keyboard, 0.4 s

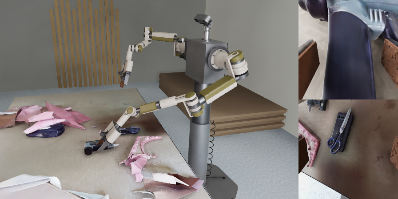R -190 593 1952, -15 80 -58, -40 48 78, 81. L -307 855 1484, -65 74 -18, -27 -1 96, 61. Camera 881, 0 34 94, 100 0 0

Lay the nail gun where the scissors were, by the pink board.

L> d3 r24 w4 x1
